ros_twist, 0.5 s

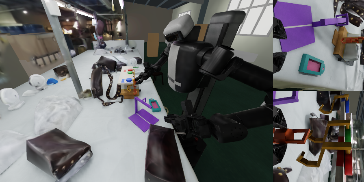R 339 -207 219, 77 61 -19, 62 -79 -1, 28. L 187 189 141, 25 -84 -49, -96 -29 1, 24. Camera 482 658 662, -15 -84 -52, -98 18 -1

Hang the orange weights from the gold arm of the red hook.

right_twist: {linear: {x: 0.000, y: -0.031, z: 0.005}, angular: {x: -0.04, y: 0.00, z: -0.02}}
right_gripper: {position: 0.000}
left_twist: {linear: {x: 0.000, y: 0.000, z: 0.000}, angular: {x: 0.00, y: 0.00, z: 0.00}}
left_gripper: {position: 0.024}
